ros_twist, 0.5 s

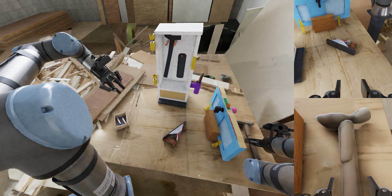R 418 -449 20, 46 6 -89, -7 -99 -10, 55. L 499 267 302, -22 -68 -70, -95 30 0, 35. Camera 73 6 734, 65 19 -74, 17 -98 -10

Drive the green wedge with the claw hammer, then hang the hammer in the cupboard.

right_twist: {linear: {x: 0.001, y: 0.000, z: 0.000}, angular: {x: 0.00, y: 0.00, z: 0.00}}
right_gripper: {position: 0.014}
left_twist: {linear: {x: 0.000, y: 0.000, z: 0.000}, angular: {x: 0.00, y: 0.00, z: 0.00}}
left_gripper: {position: 0.035}
